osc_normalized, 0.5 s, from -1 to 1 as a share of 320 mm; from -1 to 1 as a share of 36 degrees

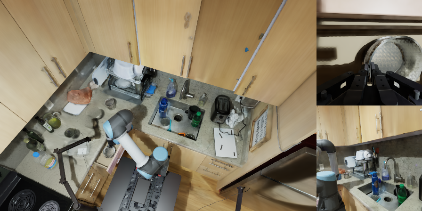R 64 527 83, -22 2 -98, -97 9 22, 4. Camera -444 -110 1876, 52 15 -84, 28 -96 0

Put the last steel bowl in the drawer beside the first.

[0.000, -0.001, 0.001, -0.001, 0.006, 0.000, 0.49]
